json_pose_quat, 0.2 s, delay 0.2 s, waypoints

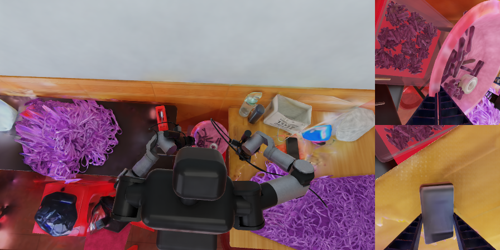R 278 -339 8, 0 0 -100, 89 -46 0, 46. L 308 -20 70, 24 -53 -81, 34 -74 58, 4. Camera -1 8 1333, 32 1 -95, 6 -100 1
{"right": {"position": [0.278, -0.339, 0.008], "rotation": [0.000, -0.855, -0.518, 0.000], "gripper": 0.046}, "left": {"position": [0.308, -0.020, 0.070], "rotation": [0.299, 0.930, 0.202, 0.066], "gripper": 0.004}}

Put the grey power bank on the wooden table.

{"right": {"position": [0.277, -0.339, -0.003], "rotation": [0.001, -0.855, -0.518, 0.001], "gripper": 0.066}, "left": {"position": [0.308, -0.019, 0.070], "rotation": [0.298, 0.930, 0.203, 0.066], "gripper": 0.000}}
